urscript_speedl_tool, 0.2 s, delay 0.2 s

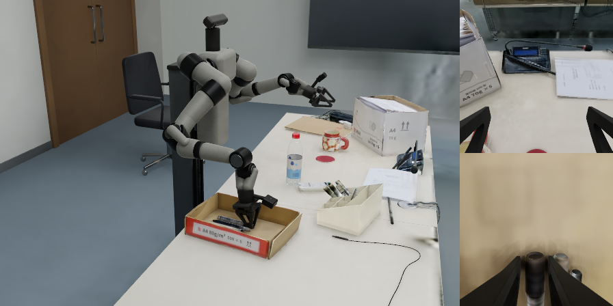R 73 839 1569, 16 98 -10, -49 -1 -87, 25. L 465 576 2256, 87 37 -31, -33 0 -94, 89. Base. Camera 858, 0 34 94, 100 0 0

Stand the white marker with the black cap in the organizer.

speedl(in_tool([-0.002, 0.007, -0.001, -0.01, -0.02, 0.00]), a=5) # right
rq_move(216) # right
speedl(in_tool([0.000, 0.000, 0.000, 0.00, 0.00, 0.00]), a=5) # left
rq_move(2) # left
set_base([0.000, 0.000, 0.00])
